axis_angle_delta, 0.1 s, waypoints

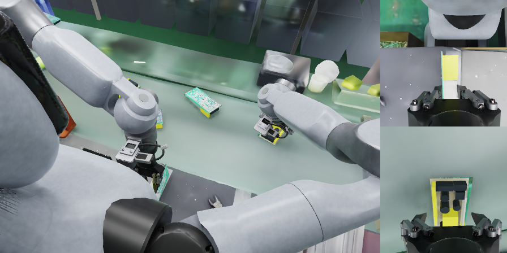R 618 -363 13, 47 -18 -87, 36 93 0, 89. L 194 -30 67, -18 -6 -98, -3 100 -6, 28. Camera -60 -243 755, 59 21 -78, 34 -94 0

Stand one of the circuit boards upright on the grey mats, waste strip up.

right position: 0.3 -0.1 -0.2; rotation: -0.29 -0.35 -0.89 0.7; gripper: 4.8
left position: 0.0 0.1 -0.2; rotation: 0.57 0.34 0.75 0.3; gripper: 3.2
